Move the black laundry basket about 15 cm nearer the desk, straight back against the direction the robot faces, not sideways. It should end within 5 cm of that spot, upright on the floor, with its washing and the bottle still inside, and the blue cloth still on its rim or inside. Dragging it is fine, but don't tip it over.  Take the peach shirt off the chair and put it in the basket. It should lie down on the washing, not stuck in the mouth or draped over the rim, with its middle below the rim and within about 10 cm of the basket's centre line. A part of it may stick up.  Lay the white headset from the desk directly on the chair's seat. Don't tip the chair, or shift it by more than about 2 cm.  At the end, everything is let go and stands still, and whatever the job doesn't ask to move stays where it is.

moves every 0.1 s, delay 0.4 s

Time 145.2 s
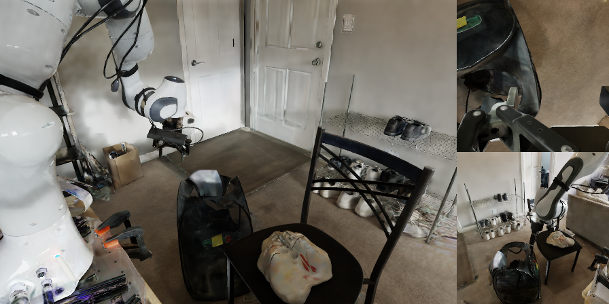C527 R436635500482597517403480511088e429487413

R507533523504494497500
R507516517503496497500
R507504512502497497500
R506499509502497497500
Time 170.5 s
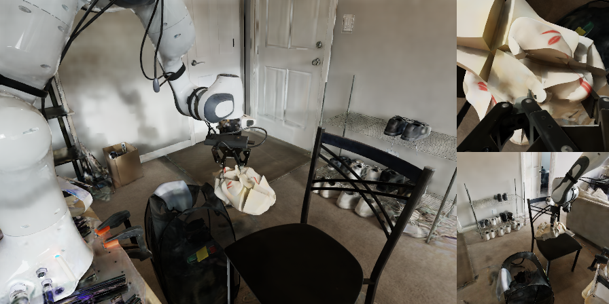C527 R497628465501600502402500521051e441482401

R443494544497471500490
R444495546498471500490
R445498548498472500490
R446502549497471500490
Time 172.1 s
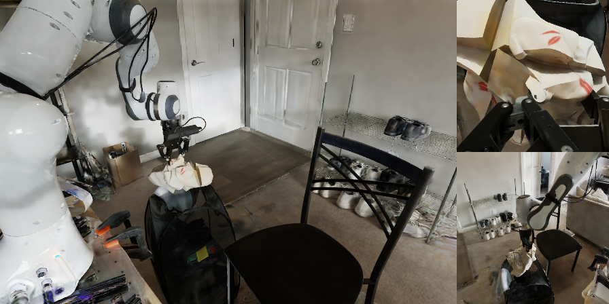C527 R437644508498600499418498443051e427500422

R503559509501496498490
R504560509501496498490
R505560509501497498490
R505558509501497498490
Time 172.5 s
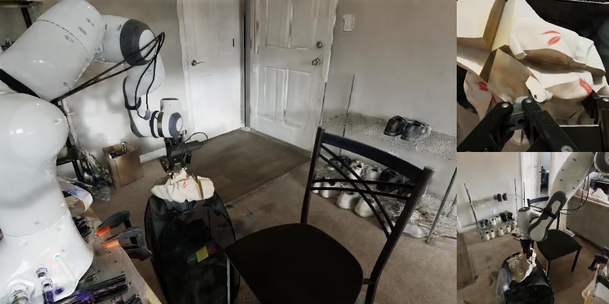C527 R438661508498600499418498443051e428512428

R505556508501497498490
R505552507501496498490
R505549506501496498490
R505546505501496498490
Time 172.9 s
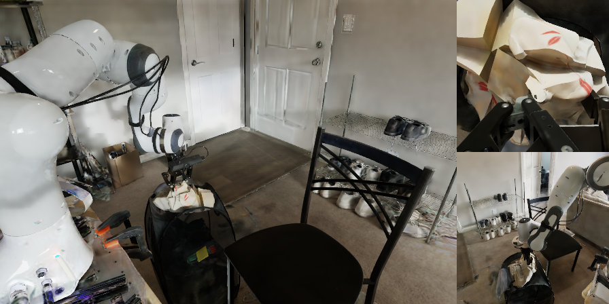C527 R438677508498600499418498443051e428526431

R505545504501496498490
R505544503501496499490
R505544502501496499490
R504543502501496499490
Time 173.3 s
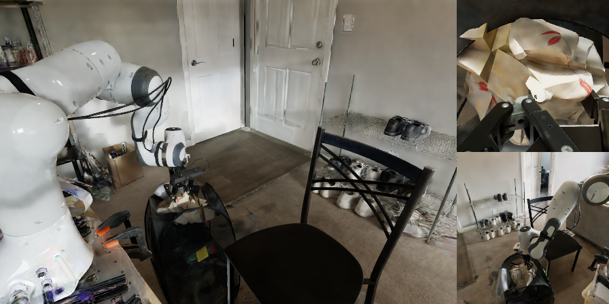C527 R438691507498600498418498443051e428539432

R504541502501496499490
R504530503501497499490
R503520503501497499490
R503513502500497499490
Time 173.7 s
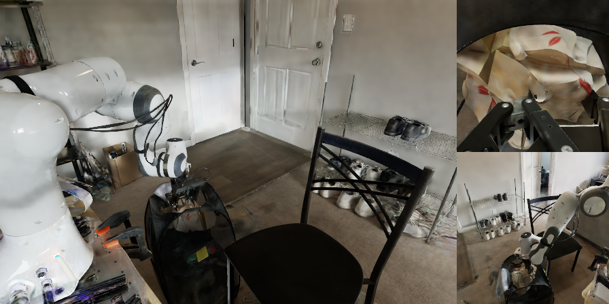C527 R438703506498600498418498443051e427550431

R502508502500497499490
R501507500500496499490
R501507499499496499490
R500507498499497499490
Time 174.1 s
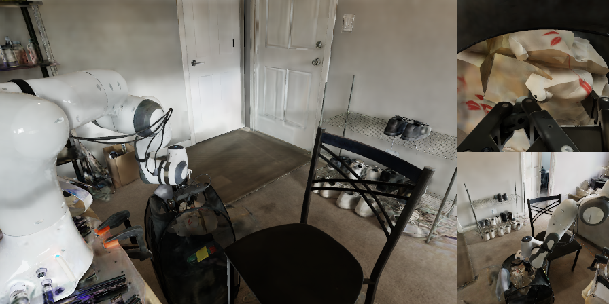C527 R439710507499600500418499443051e427559430

R501506497
R501504497
R501502497
R501501497
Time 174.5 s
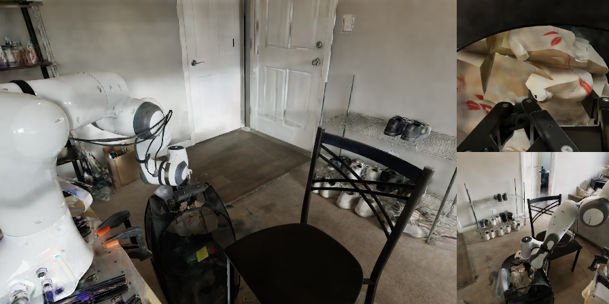C527 R439711508499600501419500442051e426560429

R500500497
R500500498
R500500498
hold
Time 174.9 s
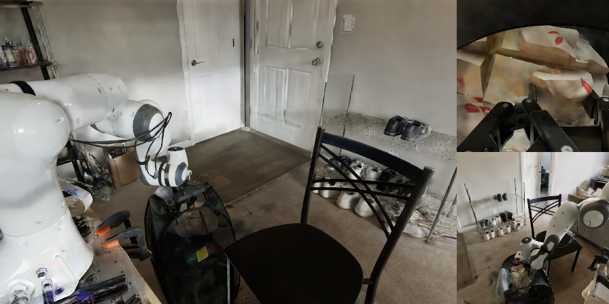C527 R439712508500600500420500441051e426561429

hold
hold
hold
hold
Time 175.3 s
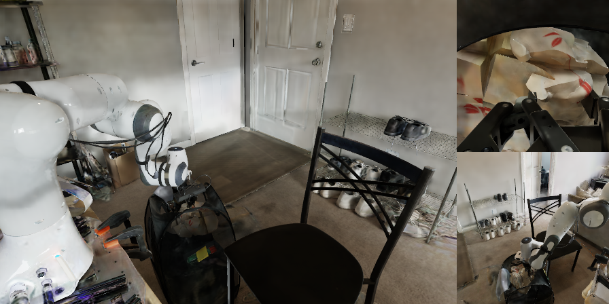C527 R439712507500600500420500441051e426562429

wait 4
R499500500500500500520
R499500500500500500520
R499500500500500500520
R500499501500500500513
R501497502
R501496503
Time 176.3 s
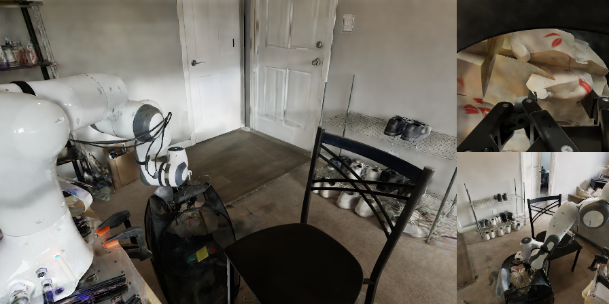C527 R439712507500600499420500441054e426562429

R501496503
R501496503
R501497503
R501497502
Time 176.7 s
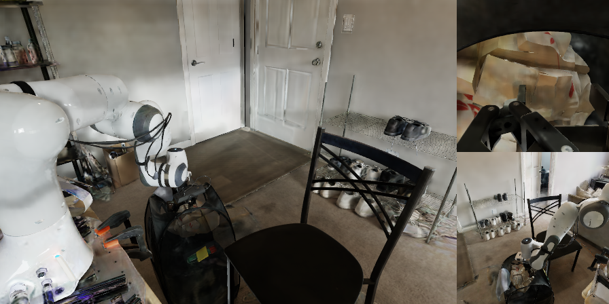C527 R439713506500600499420499440071e426562429

R500498500
hold
R500485499
R500472498
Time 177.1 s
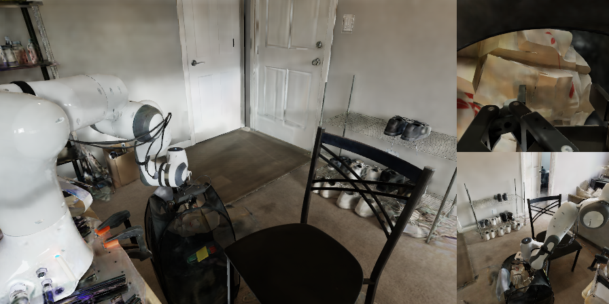C527 R439712507500600499420500440071e426562429

R499447498
R499427496
R499412492
R498405488
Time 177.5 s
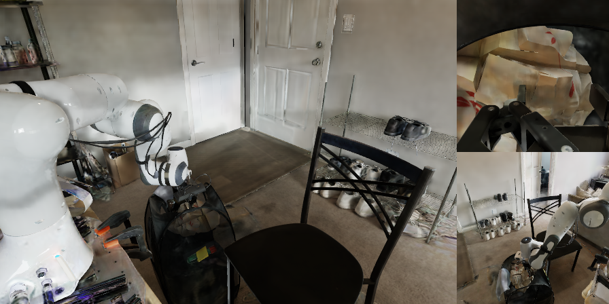C527 R439711508500600500420500440071e426560429

R497403482
R494404477
R488406471
R482408467498502502500
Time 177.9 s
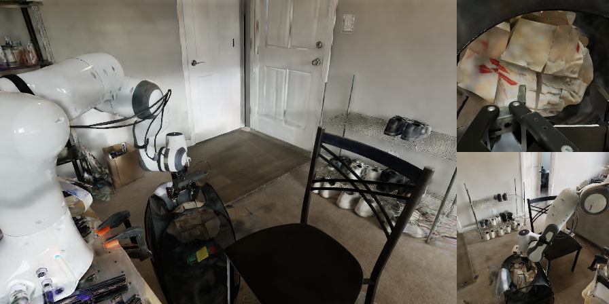C527 R440693512501600500421501439071e427543432

R475410461498506502517
R470412457498509502517
R464416451498515502514
R459420447498520502505
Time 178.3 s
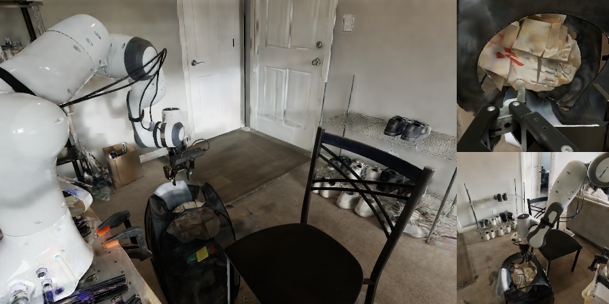C527 R440666511502600501420502439071e427518429

R454426443498522502500
R450430441499523502500
R447433439499523501500
R447435438499523501500
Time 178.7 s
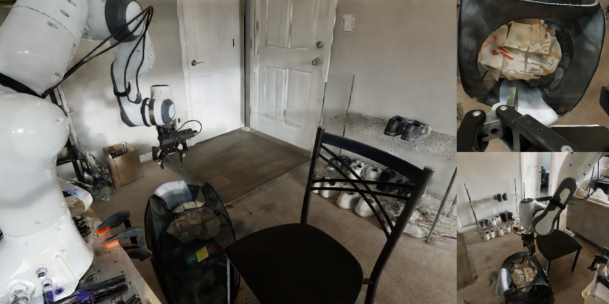C527 R433641504501600501416501446088e423494420

R448436439500523501500
R449436440500524501500
R450437440500524500500
R450438440500524500500
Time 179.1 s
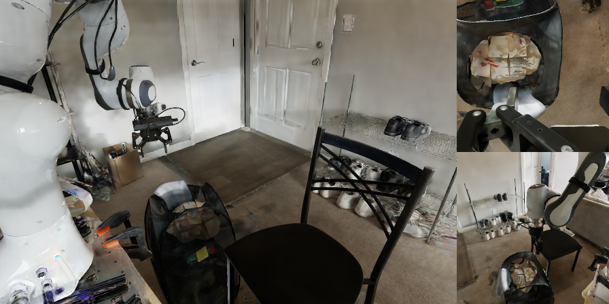C527 R419622490500600500406500465088e415476406

R448442439501524500500
R447447438501524500500
R445455436502524500500
R444462435502524500500
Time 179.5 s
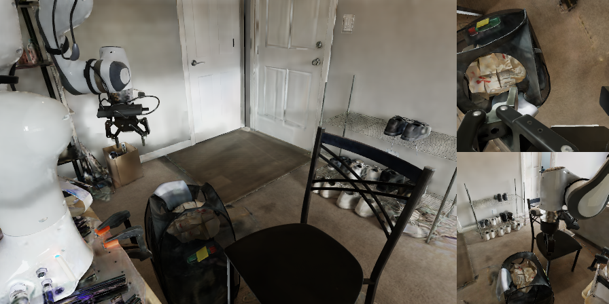C527 R404606475500600499401500487088e406463387

R443471433502524500500
R443478433502524500500
R445486435502524500500
R448491438502523500500
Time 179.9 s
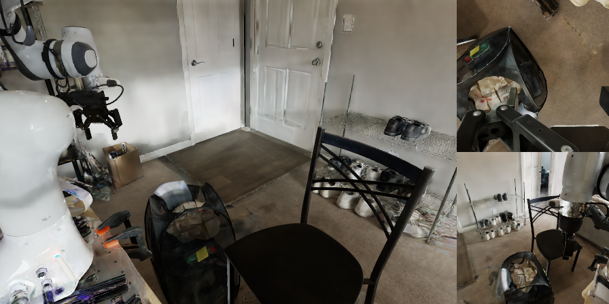C527 R387592458500600498401500510088e399457364

R459495450502519500500
R469496462502515500500
R482496479502510500500
R491496490501506501500
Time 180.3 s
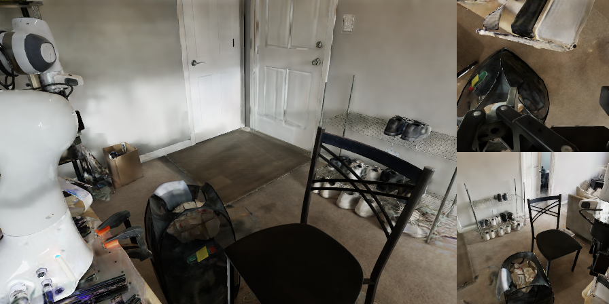C527 R368587439500600498405500532088e395457343

R495497497500504501500
R496497499500503501500
R495497500
R495497500
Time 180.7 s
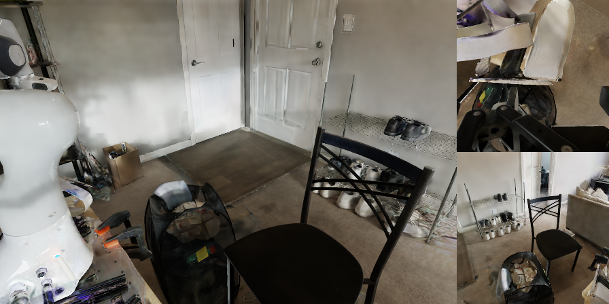C527 R360586428501600500410501544088e395460331

R496497500
R497497500
R498497501
R499498502
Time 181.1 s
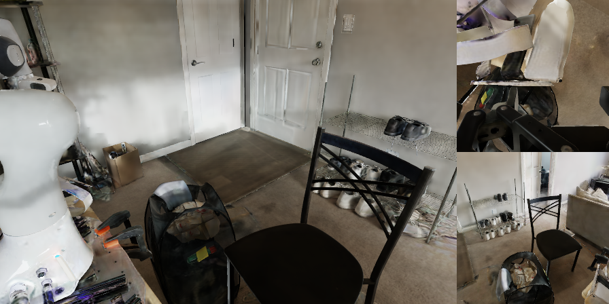C527 R359586427501600500411500546088e395460330

R500499502
hold
hold
hold
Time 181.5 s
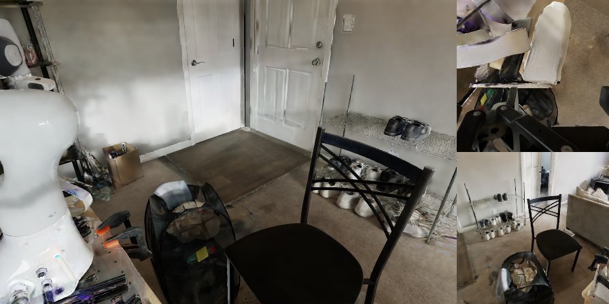C527 R359586427500600500412500547088e395460329

hold
hold
R500516499499501501500
R501531499499503501500
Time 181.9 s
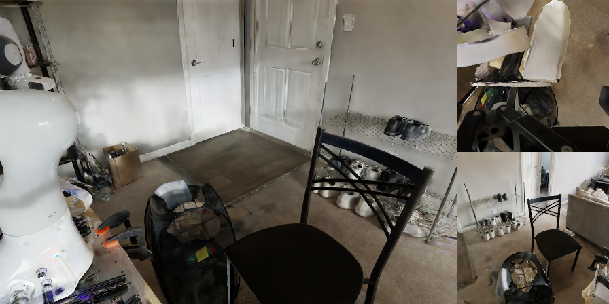C527 R359586427500600501412500547088e394460330

R503552499500505501500
R504568499501506500500
R503567498500505500500
R501559497499504501500
R499549500
R499543502
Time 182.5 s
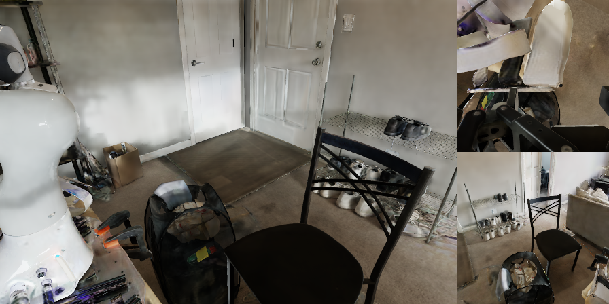C527 R359592427500600500413500550088e393459335

R498539501
R497537500
R495527499
R493518498
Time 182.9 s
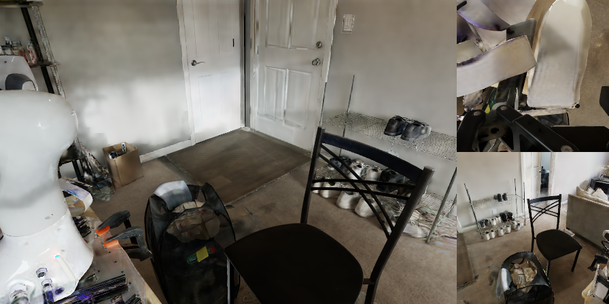C527 R360608426500600499415501553088e390457354

R492509499501499503460
R493504501502499502460
R494502501502499501460
R497502499502499501460
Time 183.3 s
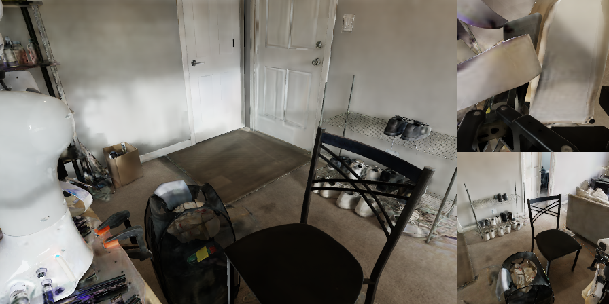C527 R362617426502600499416502554088e392458369

R498503497501499501460
R498503497501499501460
R498503497501499501460
R499503497
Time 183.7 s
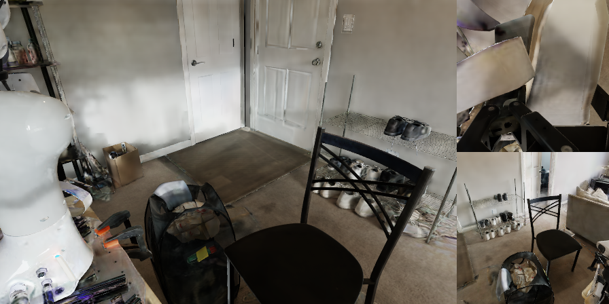C527 R360618427500600499416501554070e392458372

R499503497
R499503497
R499503497
R499490497
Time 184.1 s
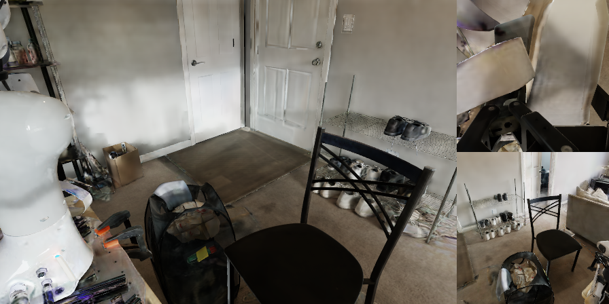C527 R360618427500600500416500554070e392458372

R499477497
R502462502
R506448509502497498490
R508443517503497498490
R508444521503497499490
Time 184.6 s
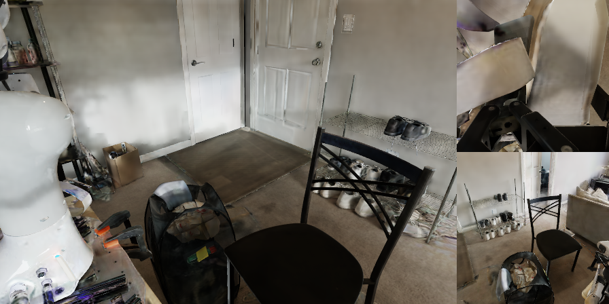C527 R360618426499600499416499555070e392458370

R506458515503497500490
R502472508502497501490
R498482502
R496488499
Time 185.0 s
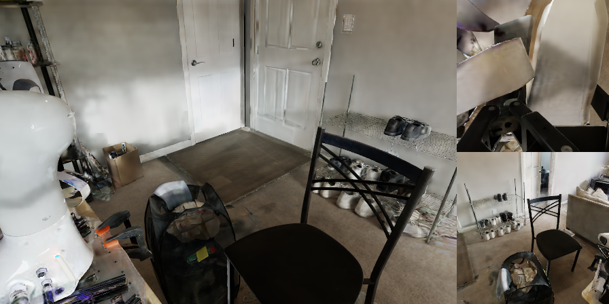C527 R361609428500600498417501555070e390457358

R496489498
R497489499
R497490500
R498491501
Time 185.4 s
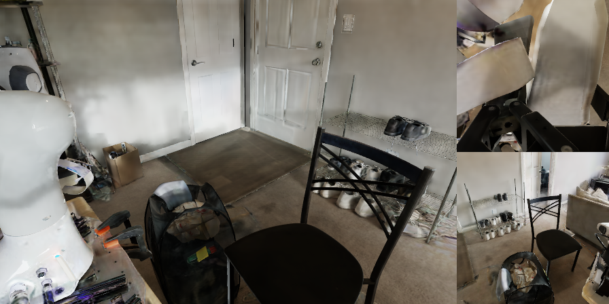C527 R363603431501600501416500555070e389457349

R499494501
R499497501
hold
R500502500
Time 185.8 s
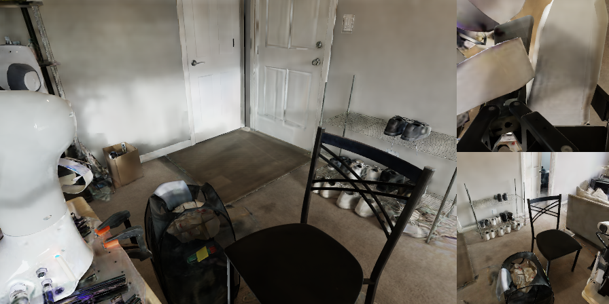C527 R362601431500600500415499553070e390457347

R500503500
R500503500
R500503500
R500503500
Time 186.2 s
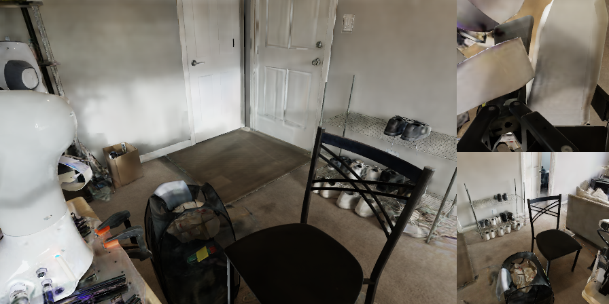C527 R362599431499600501415499553070e390457345

R500503500
R500502501
hold
R500500502
R500500502
R500499503
R500499503
R500500502
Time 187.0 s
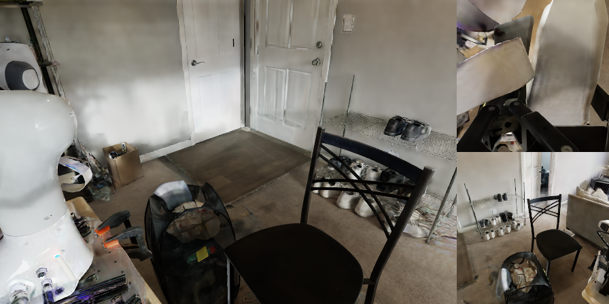C527 R362600430499600500415499553070e390457346

hold
hold
hold
R513500507500498499490
R526499514500496499490
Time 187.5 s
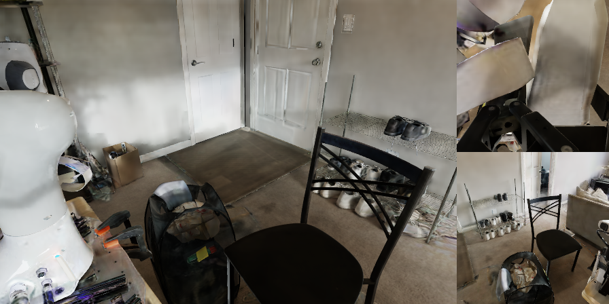C527 R362600431499600500415499553070e390457346

R549498524500493499490
R565498531500491500490
R576501534500489500490
R580503534499488500490
R581508531499487500490
R580512529499487500490
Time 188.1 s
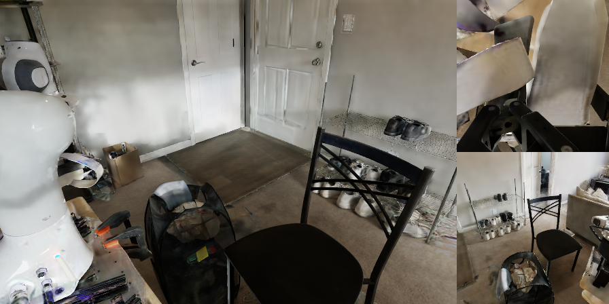C527 R370599435500600501413499550070e390457348

R579517525499486500490
R579521522499486500490
R578526518499486500490
R578529516499486500490
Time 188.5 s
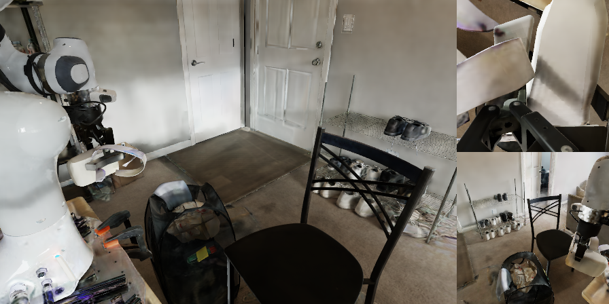C527 R396599445499600501408499540070e395456356

R577534512499485500490
R577537509499485500490
R575541505499485500490
R574544502499486499490
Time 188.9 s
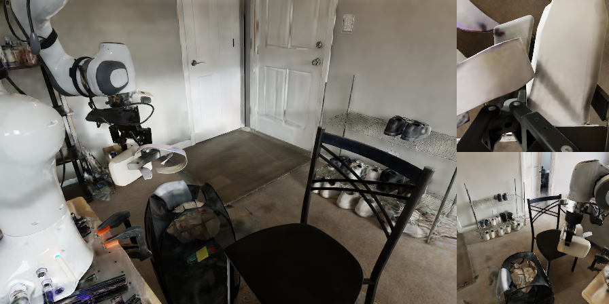C527 R422604451499600501404499529070e404457368

R572547499499486499490
R571549497499486500490
R570550496500486500490
R571550496500486500490
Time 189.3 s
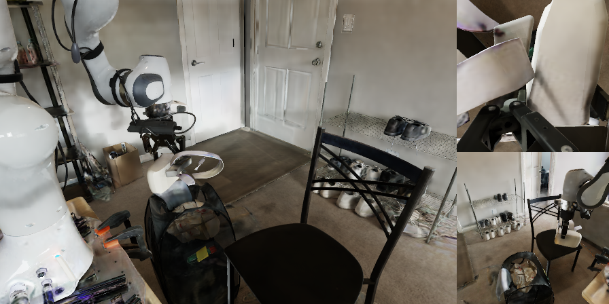C527 R447614452499600501401499516070e417462381

R571551496500486500490
R570551496500486500490
R570551497500486500490
R570551498500486499490
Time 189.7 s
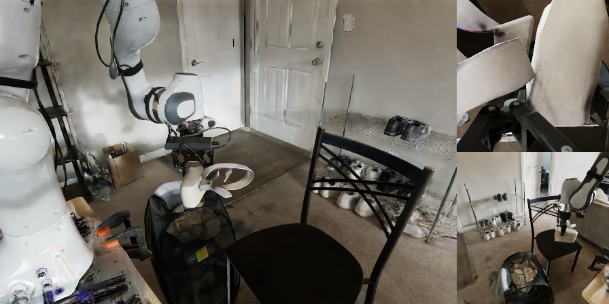C527 R470627449499600500400499504070e432471390

R570552498500486499490
R569553499500485500490
R567557499500485500490
R564561499499484501490
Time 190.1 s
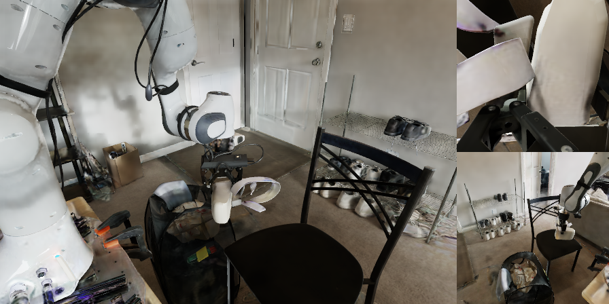C527 R493640445499600500400499492070e449483394

R556568500499485501490
R550573502499486502490
R539581505499486502490
R530587506499486502490
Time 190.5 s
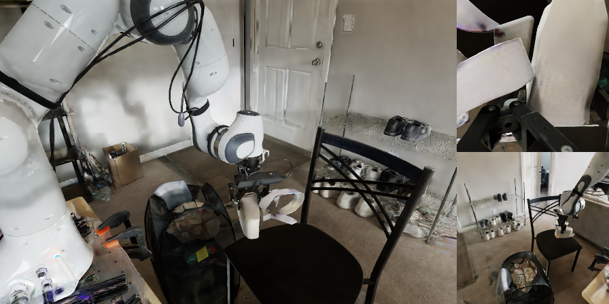C527 R516655442501600501402501479070e463500394

R522585508499487501490
R516581509500489501490
R510563511500492501490
R506547511500494501490
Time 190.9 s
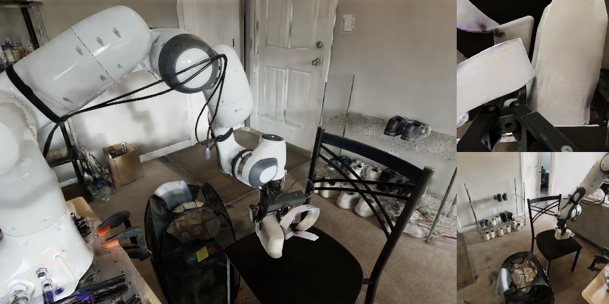C527 R532675438500600500406500467070e473521392

R503532511500496501490
R501524511499497501490
R499520510499497501490
R496520509
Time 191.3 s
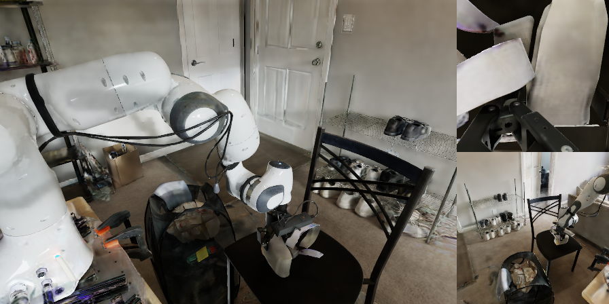C527 R537697437500600500409500458070e475544391

R494516508
R492511507
R492507507
R491504507
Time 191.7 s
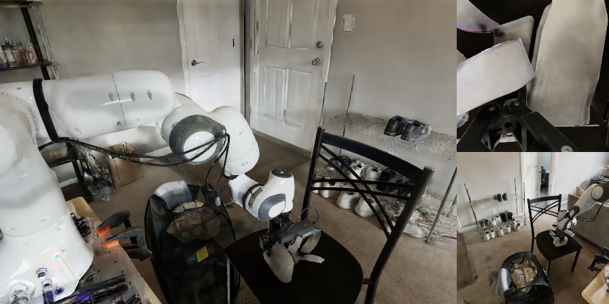C527 R540704438500600501410501457070e474554391

R491504507
R490505507
R490505506
R490505505
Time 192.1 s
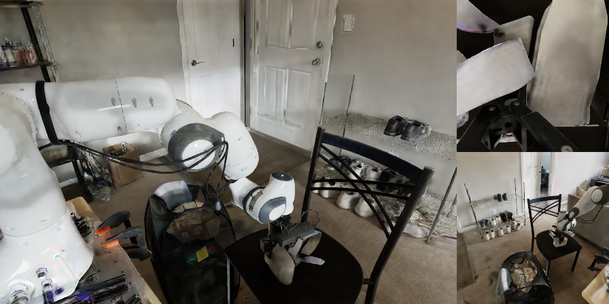C527 R540706438501600501410501457070e473558391

R491505503
R492504501
R494504500
R495503499
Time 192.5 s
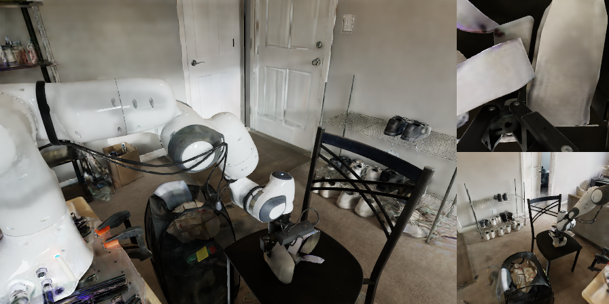C527 R540706439500600500410500455070e473558391

R496503499
R496503498
R497502498
R497502498
